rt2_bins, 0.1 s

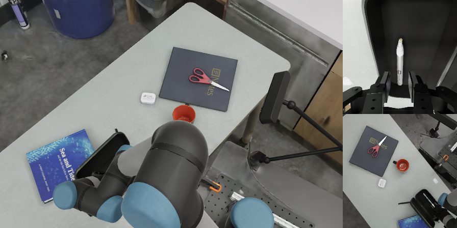R 445 51 70, -9 -58 -81, 99 -15 -1, 24. Camera 51 342 1304, 26 -43 -86, -85 -52 0

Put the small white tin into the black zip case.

0 129 126 133 129 127 126 68
